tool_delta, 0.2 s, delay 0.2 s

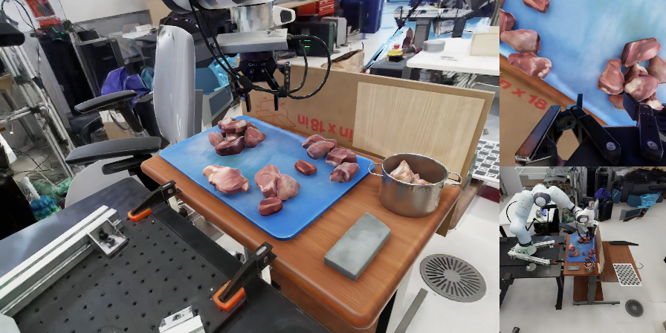R 1 263 665, 0 100 -1, -98 0 19, 62. Camera 358, -6 54 84, 99 11 0

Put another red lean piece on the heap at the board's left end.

R546441498499500493501
